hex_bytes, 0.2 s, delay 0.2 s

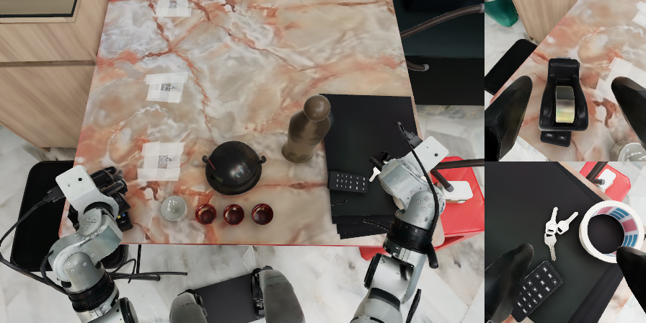R 334 639 219, 40 86 32, 64 -1 -77, 74. L -294 625 189, -41 65 64, 84 0 54, 75. Camera 1080, 0 93 36, 100 0 0

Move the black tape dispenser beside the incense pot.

8008008008008008000007757B28B48048007FE000
